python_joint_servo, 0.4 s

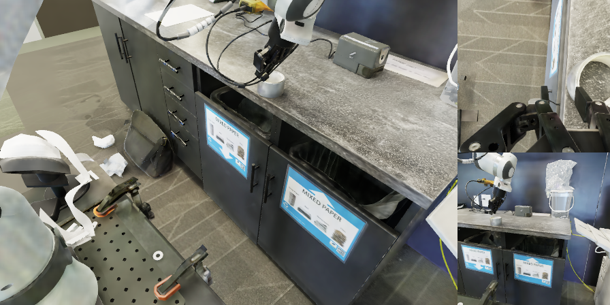R joints -29 41 43 -101 -5 137 97, 658 176 101, 0 41 -91, 100 2 1, 35. Camera 86 -315 480, 49 55 -68, 74 -67 0
arm.servo_j([-0.507, 0.720, 0.752, -1.767, -0.081, 2.384, 1.697])
arm.gripper.move(0.035)

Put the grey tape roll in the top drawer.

arm.servo_j([-0.490, 0.757, 0.726, -1.686, -0.080, 2.363, 1.742])
